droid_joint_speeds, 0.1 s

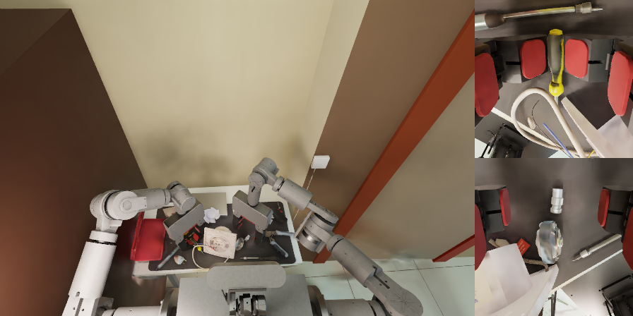R joints -21 114 -148 39 -134 96 92, 445 -57 62, 1 2 -100, -62 -79 -2, 106. L joints 160 -100 49 68 39 55 -92, 423 218 5, -5 -6 -100, 63 -77 1, 3. Camera -114 32 1259, 66 -3 -75, -3 -100 1

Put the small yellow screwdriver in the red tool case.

[0.00, 0.00, 0.00, 0.00, 0.00, 0.00, 0.00, 0.00, 0.03, -0.08, -0.01, -0.14, 0.01, 0.12, 0.01, 0.99]
